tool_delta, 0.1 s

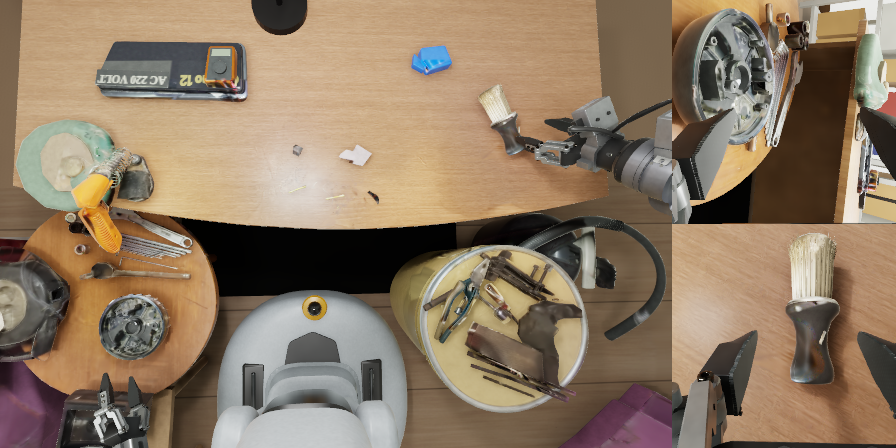R 408 605 220, -30 79 53, 87 0 50, 67. L -397 707 -261, -40 43 81, -11 -90 42, 81. Camera 871, 5 100 7, 100 -5 0

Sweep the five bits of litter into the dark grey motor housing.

R500503501500497500499 L510463487509505488499
